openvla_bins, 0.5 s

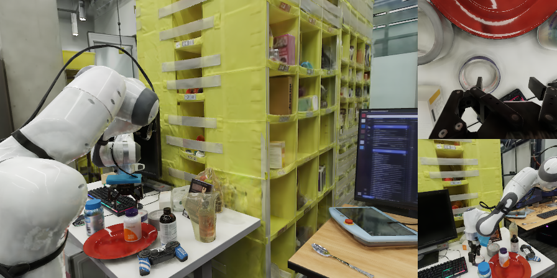R -364 308 1119, 0 99 11, -99 2 -16, 84. Camera 496, -4 -99 -13

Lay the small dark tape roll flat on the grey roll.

129 127 128 128 129 129 244
